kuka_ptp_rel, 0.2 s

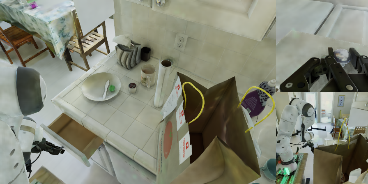R joints 18 25 39 -149 -76 134 125, 238 266 -142, 37 -33 -87, 5 94 -34, 33. Camera 138 -263 756, 55 33 -76, 52 -85 1

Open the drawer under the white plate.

PTP_REL {A1 1.01, A2 -0.19, A3 1.76, A4 -1.25, A5 2.30, A6 0.33, A7 1.12}
GRIP(0.0)
